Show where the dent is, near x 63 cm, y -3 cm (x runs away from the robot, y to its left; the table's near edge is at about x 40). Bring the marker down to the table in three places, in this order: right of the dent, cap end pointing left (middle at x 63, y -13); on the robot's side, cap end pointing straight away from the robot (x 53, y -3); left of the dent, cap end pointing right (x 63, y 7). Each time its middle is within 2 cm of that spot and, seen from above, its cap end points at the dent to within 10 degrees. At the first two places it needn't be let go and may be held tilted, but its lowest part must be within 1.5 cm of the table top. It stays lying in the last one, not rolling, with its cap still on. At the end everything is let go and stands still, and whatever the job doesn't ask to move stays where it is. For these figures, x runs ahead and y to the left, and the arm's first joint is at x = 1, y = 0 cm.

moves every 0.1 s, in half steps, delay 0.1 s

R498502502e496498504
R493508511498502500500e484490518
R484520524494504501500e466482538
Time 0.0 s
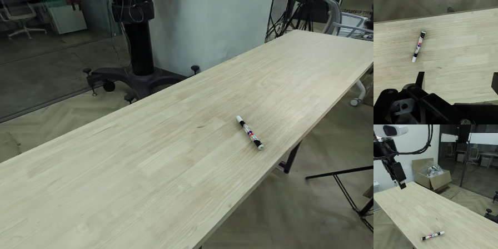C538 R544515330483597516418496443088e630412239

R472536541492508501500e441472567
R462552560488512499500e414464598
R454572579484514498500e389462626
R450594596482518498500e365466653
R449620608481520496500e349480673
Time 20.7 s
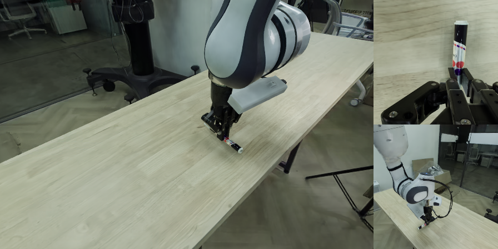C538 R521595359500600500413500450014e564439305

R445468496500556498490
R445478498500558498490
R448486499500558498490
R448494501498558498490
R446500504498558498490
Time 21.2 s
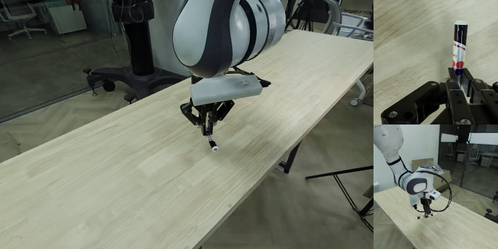C538 R509591358499600501401499488014e558440299

R446506506498558498490
R444508506500558498490
R442508506500556498490
R442510506500556498490
R442512506498558498490
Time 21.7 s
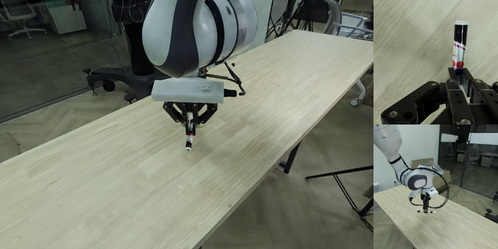C538 R499591358499600501402499520014e553443296

R448520507498558498490
R455526509498558498490
R467534510498558498490
R477540508500558498490
R487540509500556496490
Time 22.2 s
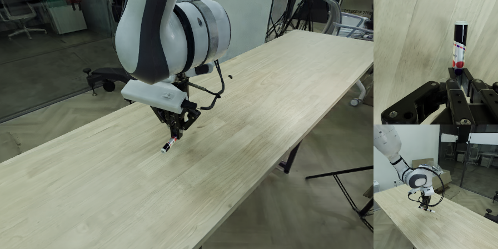C538 R491595358499600501416499554014e547449294

R493538507500552496490
R497530506498538498490
R499522506498526498490
R501512506498514498490
R501506506498508498490
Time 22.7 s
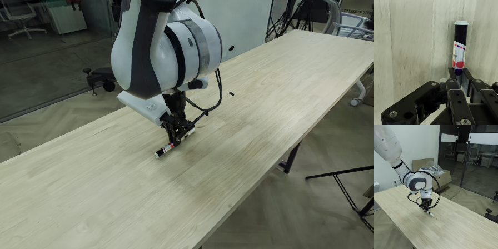C538 R490600359500600501430499571014e544455293

R500502504
hold
hold
hold
R502502502498502498514
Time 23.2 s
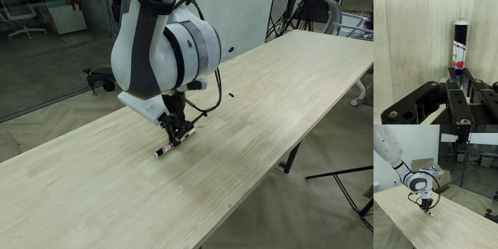C538 R490600359500600501431500572014e543455293

R500502502500502500509
R500502500500502500523
R500502500500500500515
R500488500500500500525
R500474500500500500516
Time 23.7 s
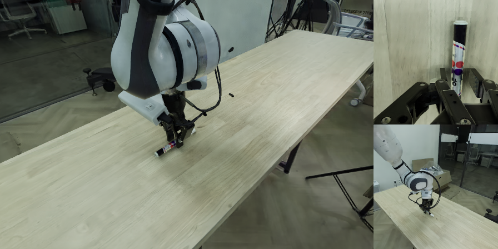C538 R490601359500600500431500573038e543455293

R500442498500500500529
R502412496500500500520
R501380492498500500528
R507360487498500500518
R514368484498498500521
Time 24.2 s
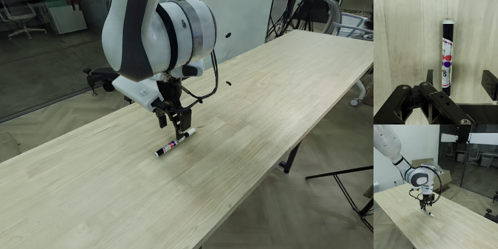C538 R486586362500600501432499573079e546449290

R522384482498498498513
R526424479
R528458481
R526482481
R525494485
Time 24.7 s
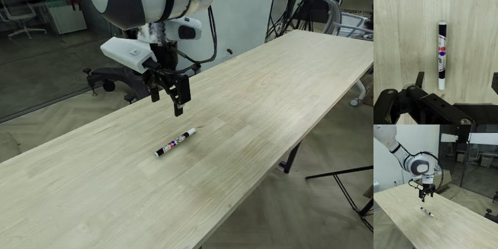C538 R487575361499600500432500573088e550441288

R521494488
R519492490
R513490491
R509490493
R504492496
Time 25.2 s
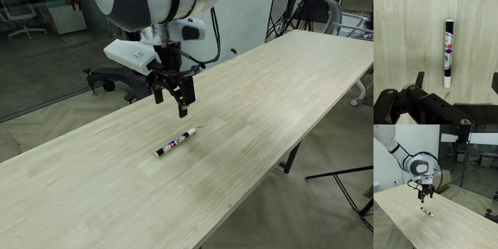C538 R490575359501600500431501572088e550440287

R500496498
hold
R496504502
R494506503
R494506503
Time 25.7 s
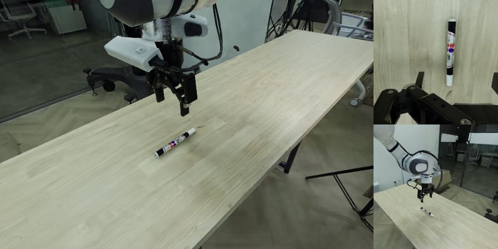C538 R490574359501600500431501572088e551439287

R496504502
R498504504
R498504504
R498504504
R498504504
R498504504
R498504504
R498504504
R498502502
R498502502
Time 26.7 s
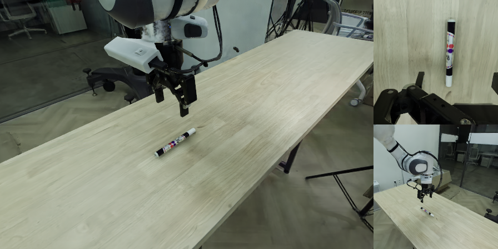C538 R490574359501600500431500572088e551439287

R496500502
R496500502
hold
hold
hold
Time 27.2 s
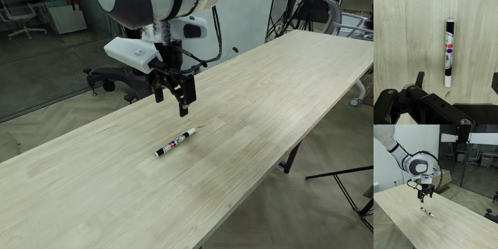C538 R490574359501600500431500572088e551439287

done
